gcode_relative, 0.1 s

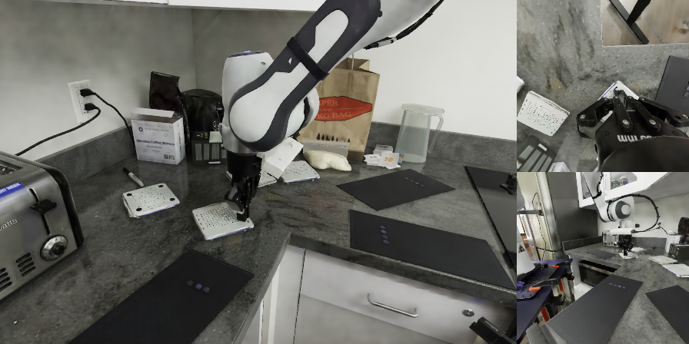R 592 191 42, 1 0 -100, -74 68 -1, 11. Camera 42 357 447, 84 -30 -46, -33 -95 3

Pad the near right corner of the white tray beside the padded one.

G91 G1 X0.0 Y0.0 Z0.0 A0.0 B0.0 C0.0 S0.0
